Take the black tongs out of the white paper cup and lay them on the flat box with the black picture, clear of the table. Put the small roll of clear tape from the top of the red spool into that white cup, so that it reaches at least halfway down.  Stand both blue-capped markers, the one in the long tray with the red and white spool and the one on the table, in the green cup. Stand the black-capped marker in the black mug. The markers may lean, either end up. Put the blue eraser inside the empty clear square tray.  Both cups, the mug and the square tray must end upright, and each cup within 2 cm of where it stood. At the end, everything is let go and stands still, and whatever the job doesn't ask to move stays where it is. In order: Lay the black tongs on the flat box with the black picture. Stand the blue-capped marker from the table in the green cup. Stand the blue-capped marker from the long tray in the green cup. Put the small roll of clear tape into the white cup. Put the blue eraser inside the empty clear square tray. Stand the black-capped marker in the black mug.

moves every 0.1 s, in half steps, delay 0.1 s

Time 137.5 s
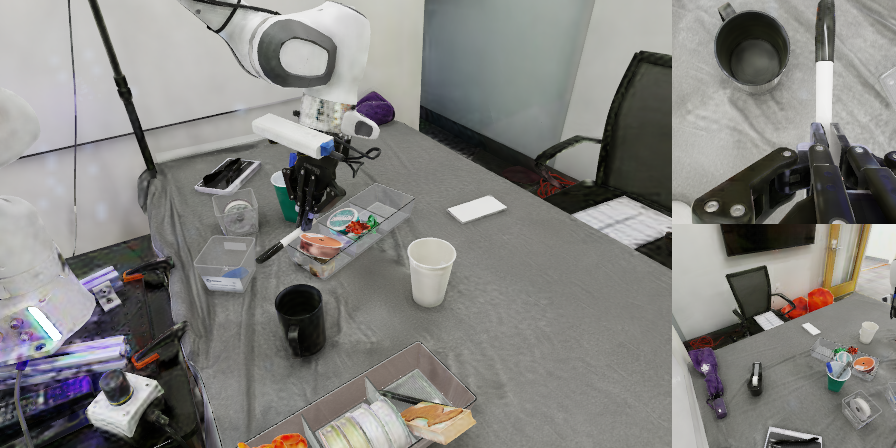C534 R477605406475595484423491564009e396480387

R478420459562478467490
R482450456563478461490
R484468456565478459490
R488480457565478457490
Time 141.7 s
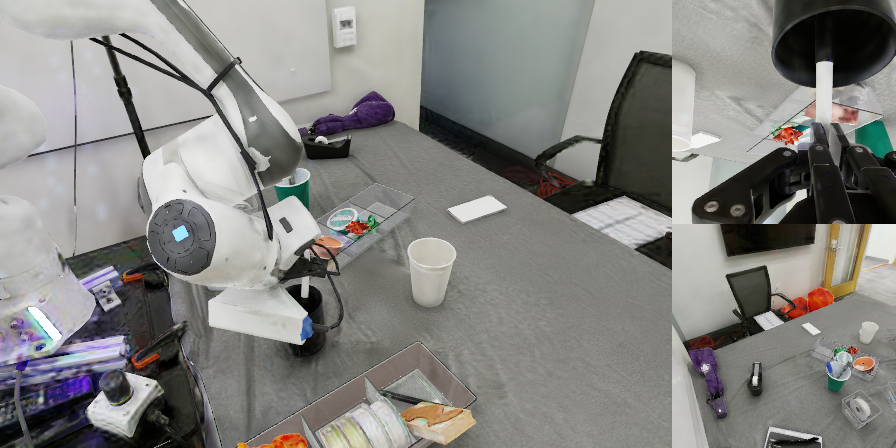C534 R479620391522570568405499531009e397480374

R507518493494502501490
R505516493494502499490
R499516494494502499516
R493516493494500499516
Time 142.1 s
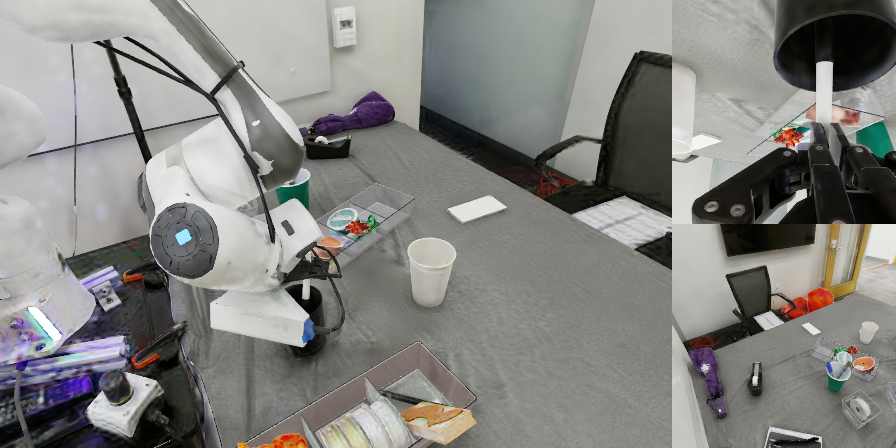C534 R479621390523570567405500532013e397481374

R489514495494500501516
R489512495496500501508
R490512497
R490512497
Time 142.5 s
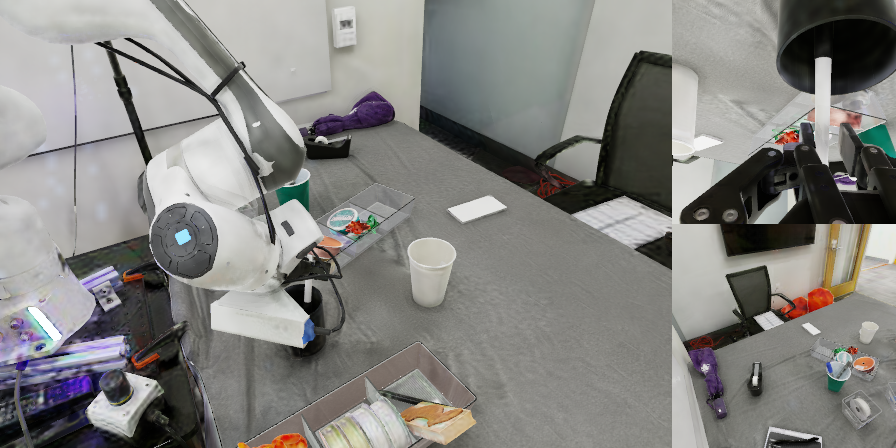C534 R479621390523571567405500532025e398481374

R490512497
R490512497
R492510497
R494506499
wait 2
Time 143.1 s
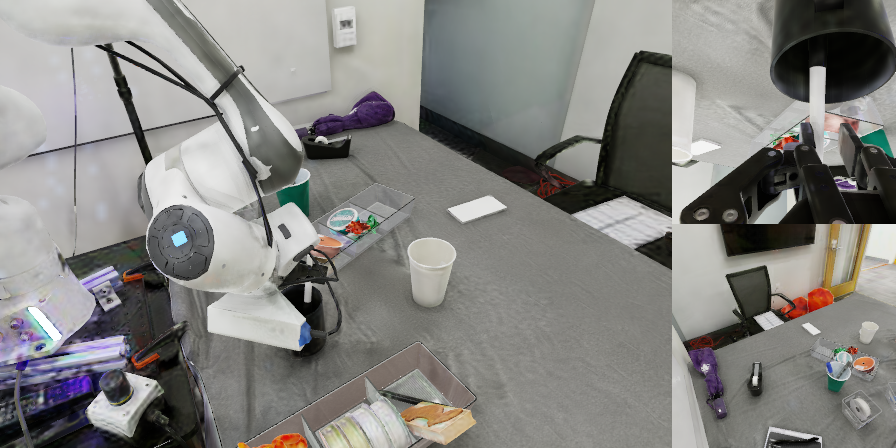C534 R478622390522571566405500532025e398481374

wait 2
R499482492
R493468481
R489436467500500500540
R483408454500500500540
